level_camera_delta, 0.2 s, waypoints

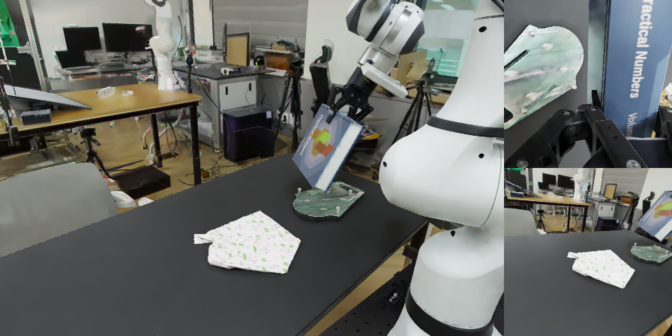R 245 279 939, -48 88 -3, -87 -48 -10, 44. Camera 580, 0 41 91, 100 0 0

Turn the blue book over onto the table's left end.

R470460500501492492460
